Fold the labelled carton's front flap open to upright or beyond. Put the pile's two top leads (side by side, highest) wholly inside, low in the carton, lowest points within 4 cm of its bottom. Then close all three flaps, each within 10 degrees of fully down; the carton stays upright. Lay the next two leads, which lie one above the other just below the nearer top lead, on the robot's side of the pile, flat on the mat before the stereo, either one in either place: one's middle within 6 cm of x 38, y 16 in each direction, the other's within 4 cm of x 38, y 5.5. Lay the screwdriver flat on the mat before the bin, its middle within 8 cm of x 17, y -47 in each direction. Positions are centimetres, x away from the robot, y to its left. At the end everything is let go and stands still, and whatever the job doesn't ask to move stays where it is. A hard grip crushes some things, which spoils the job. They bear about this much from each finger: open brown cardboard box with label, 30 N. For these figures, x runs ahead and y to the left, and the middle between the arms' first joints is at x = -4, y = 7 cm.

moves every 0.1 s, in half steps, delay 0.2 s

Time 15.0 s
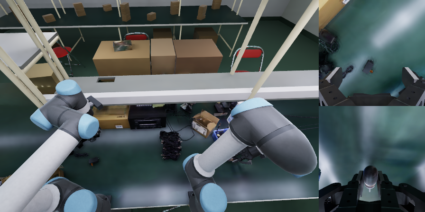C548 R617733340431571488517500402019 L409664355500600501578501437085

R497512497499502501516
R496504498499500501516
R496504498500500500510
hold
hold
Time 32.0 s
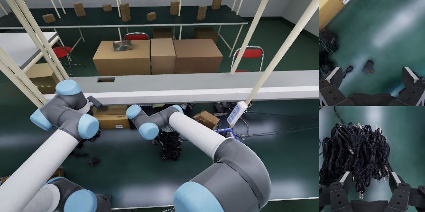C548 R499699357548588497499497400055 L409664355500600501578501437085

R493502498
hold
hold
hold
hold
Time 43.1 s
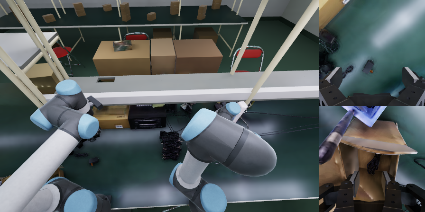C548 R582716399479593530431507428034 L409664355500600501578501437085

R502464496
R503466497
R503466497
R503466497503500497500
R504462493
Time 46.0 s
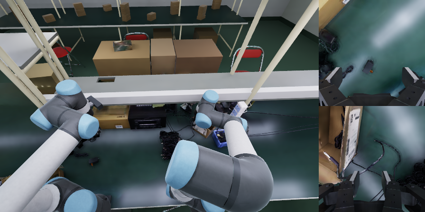C548 R553701390493599511449506414034 L409664355500600501578501437085

R370494441487464463500
R380490437493464463500
R391486438500466465500
R404484442504468469500
R418482448506472472500
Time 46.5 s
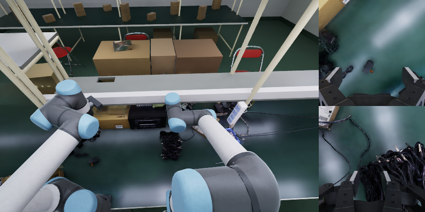C548 R524700377520598503477507403034 L409664355500600501578501437085

R433482456505476476500
R451486466505482482500
R469492479503488489500
R486498491502496496500
R494500497
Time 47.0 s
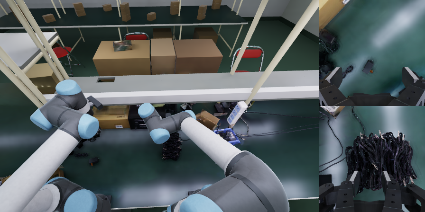C548 R508696366537592512498514401034 L409664355500600501578501437085

hold
hold
hold
R500510503493500487508
R501520504488500473508
R501526507485500464517
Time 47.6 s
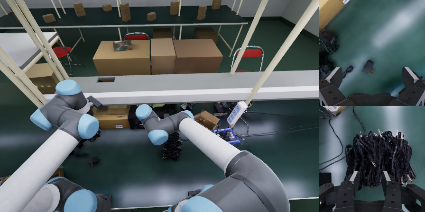C548 R507696366538592512499514401034 L409664355500600501578501437085

R503524506485502464510
R504524507487502469515
R506524506488502473506
R506526503493500484506
R507526502496500493500
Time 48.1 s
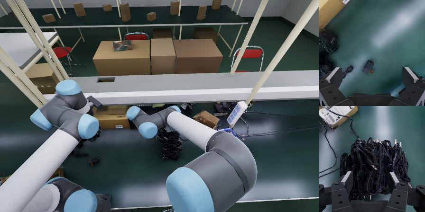C548 R508701367560580502500503400054 L409664355500600501578501437085

R508528500
R511528500
R509520497
R506510497500500500460
R503504497499500499460
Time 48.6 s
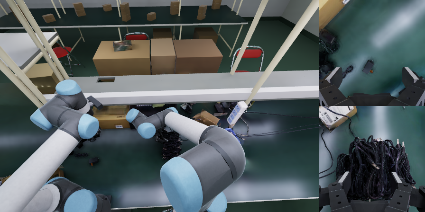C548 R509707367564577500500500400057 L409664355500600501578501437085

R501502499499500499460
R501502499500500500460
R501502499500500500464
R501502499500500500464
R500500500500500500464
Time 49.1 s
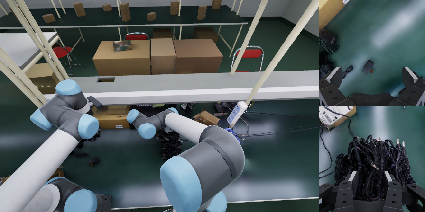C548 R510708367564577500500500400036 L409664355500600501578501437085

hold
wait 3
R500488500
R500476500
R500466500
R501466501
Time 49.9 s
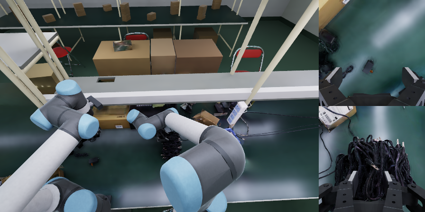C548 R510707367564577500500500400036 L409664355500600501578501437085

R504470502508498514490
R508472503515498524490
R513476502522498535490
R514476503522498535490
R510486502514498523490
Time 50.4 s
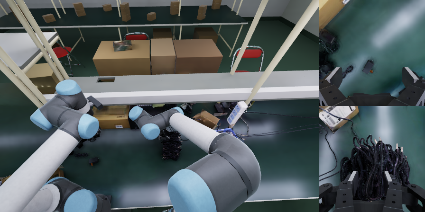C548 R511700367556582505501506400036 L409664355500600501578501437085

R504492502505500509490
hold
hold
hold
hold
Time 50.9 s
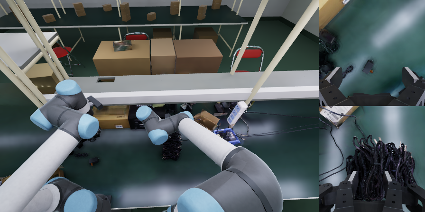C548 R513698367546588512500514401036 L409664355500600501578501437085

R503500503500500503490
R514502506498506507490
R529508514495512515490
R548510521491520522490
R562512527492524529490
R571510532493528537490
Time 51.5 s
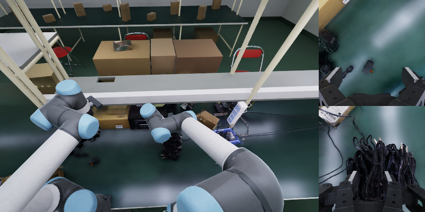C548 R516699369541591508494512401036 L409664355500600501578501437085

R580506538497530541490
R587498542502532545490
R595492545509534547490
R602484547516534546490
R608476547521534543490
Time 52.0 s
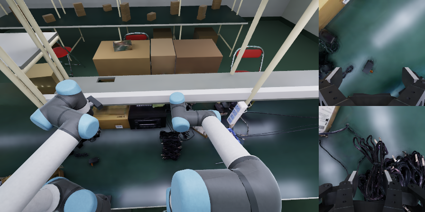C548 R533700377512599499470503405036 L409664355500600501578501437085

R612468545527532540490
R616462541532530536490
R616458536533528529490
R611456527533524524490
R601458520531522518490
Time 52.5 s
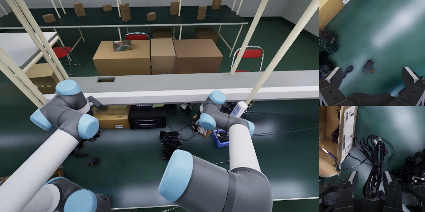C548 R559694388481596520445506417036 L409664355500600501578501437085

R586464512527518513490
R566472506520514509490
R541482503513508505490
R517492500506504500490
hold
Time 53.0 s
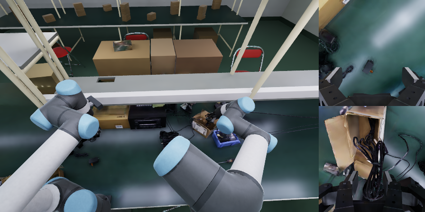C548 R578686391474587541433514428036 L409664355500600501578501437085

hold
hold
hold
R501510507499500501490
R505518514497500503490
R505524520494500503490
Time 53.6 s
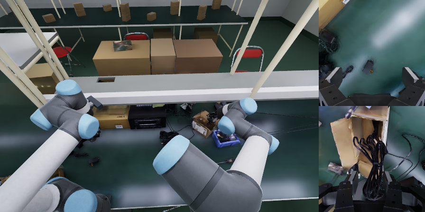C548 R580685392475586544431516429036 L409664355500600501578501437085

R506524521
R504516516
R505518511496500501490
R504522510493500501490
R504522510493500501490
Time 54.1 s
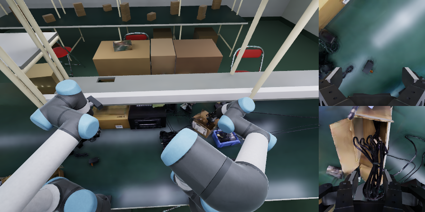C548 R581690395474587541431513429036 L409664355500600501578501437085

R503524509494500500490
R504526507494500500490
R504532507492500500490
R503532506492500500490
R503532506492500500490
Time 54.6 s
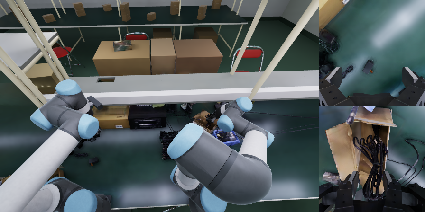C548 R582695397473589537431509428036 L409664355500600501578501437085

R504532507493500498490
R503530506493500498490
R504530507493500498490
R503530506492500500490
R504532507492500500490
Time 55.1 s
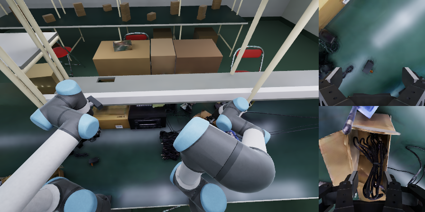C548 R582702397474591531431505428036 L409664355500600501578501437085

R503532506492500500490
R504532507492500500490
R503524506
R503524506
R501526504
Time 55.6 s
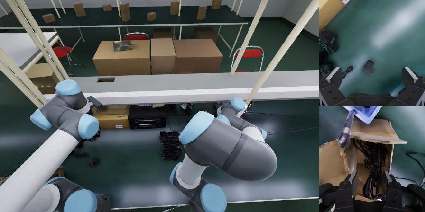C548 R583710398474593525431500428036 L409664355500600501578501437085

R500522503499500499514
R500510500499500499507
R500502500500500500507
hold
hold
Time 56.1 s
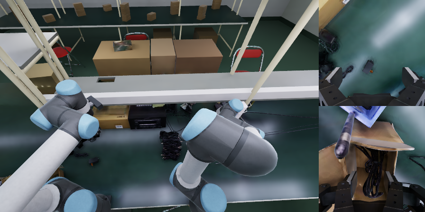C548 R583713399474593525431500428043 L409664355500600501578501437085

hold
hold
hold
hold
hold
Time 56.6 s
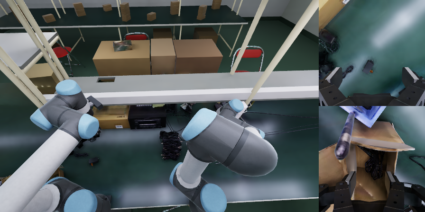C548 R583713399474593525431500428043 L409664355500600501578501437085

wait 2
R500490500
R500478497503500500500
R500466494506500500500
R502464496507500502500
R500470497
R500474497504500502500
R499472499507500502500
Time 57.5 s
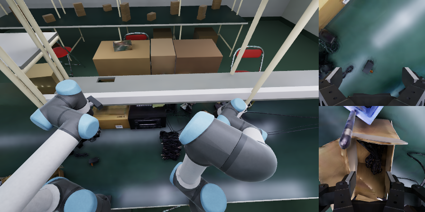C548 R583708398474592528431502428043 L409664355500600501578501437085

R498468504511500509500
R497466508512500516500
R498472507509500516500
R497470508512500516500
R498468510514500517500
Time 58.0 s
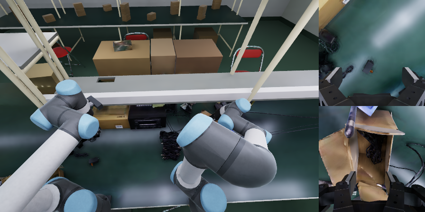C548 R582703399467588533431502428043 L409664355500600501578501437085

R497466511515500519500
R500478506508500512500
R500488503
R501494501
R501496501
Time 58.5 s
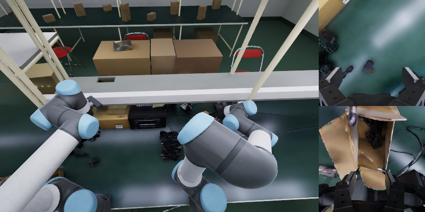C548 R581698401457581540431499428043 L409664355500600501578501437085

R501496501
R501496501
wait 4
R491496508507500499482
R483494517514498500482
R474494522518498502483
R474496522518498502500
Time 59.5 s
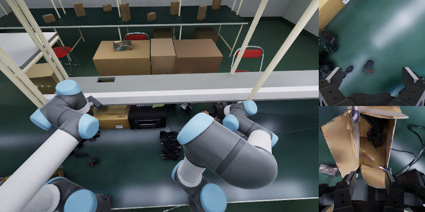C548 R582697401458581541431500428043 L409664355500600501578501437085

R478500515513500502500
R478500515514498500482
R475500518516498502482
R471500522518498502482
R473502520517498503500
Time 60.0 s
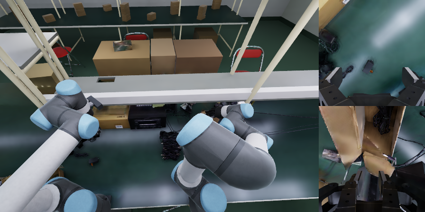C548 R576695406457574552432511428018 L409664355500600501578501437085

R478504515513498502500
R477504516511498503493
R475504518510500505493
R473506520510500505493
R475514518506500503500
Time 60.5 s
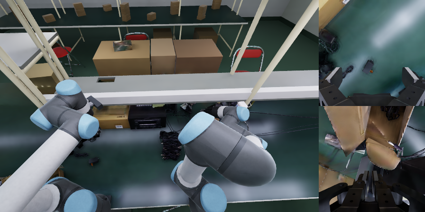C548 R572694410456567560432519429007 L409664355500600501578501437085

R477522516503498503500
R480524511
R490528501
R500530492496500498499
R506532489494502497499
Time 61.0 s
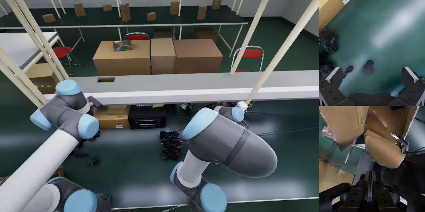C548 R567696415454563563432521429002 L409664355500600501578501437085

R510528485490502493499
R515526481488504490499
R520524475483504485499
R513516485490504490499
R512516486489502491499
